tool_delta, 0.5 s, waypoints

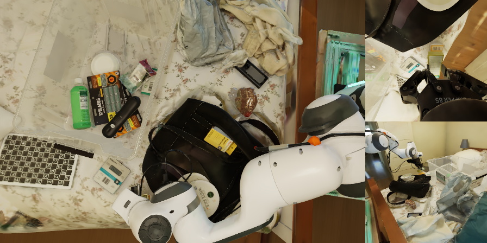R -162 918 -160, -30 95 0, 13 4 -99, 42. Camera 1038, 0 99 13, 100 0 0

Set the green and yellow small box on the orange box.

R503518545495503499500
